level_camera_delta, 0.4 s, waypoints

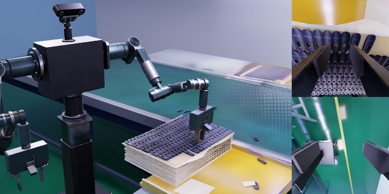R -452 779 1152, 1 100 -1, -78 0 -62, 80. L 262 766 1503, -4 100 -2, -63 -4 -77, 36. Base. Camera 919, 0 34 94, 100 0 0

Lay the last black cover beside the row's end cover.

R500500500500500500500 L591491649499469503499
